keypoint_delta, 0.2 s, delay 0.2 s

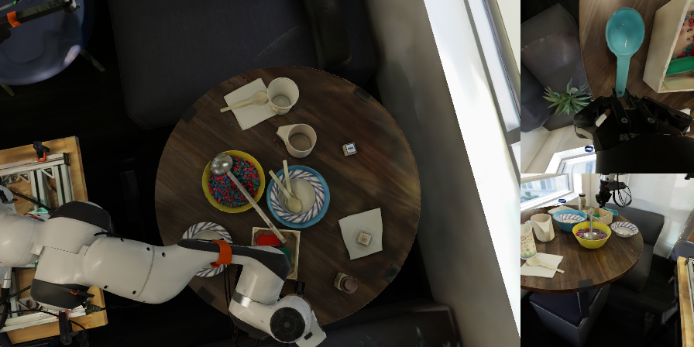R 103 1304 -175, 15 99 -2, 16 0 99, 22. Camera 1347, 0 99 14, 100 0 0

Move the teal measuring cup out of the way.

R499500498501500522494500479
